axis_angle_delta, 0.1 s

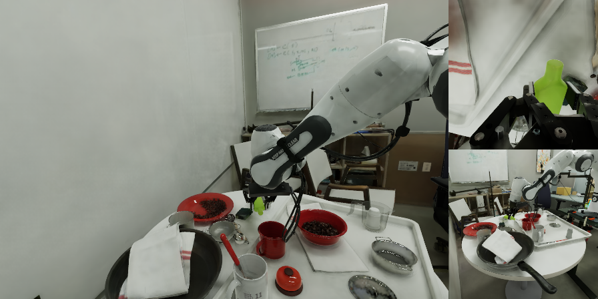R 773 -181 72, 19 -20 -96, 82 57 4, 43. Camera 456 480 497, 56 -79 -24, -83 -56 -7

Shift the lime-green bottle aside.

position: 0.4 1.3 -1.8; rotation: 0.24 0.11 -0.96 11.3; gripper: 0.3
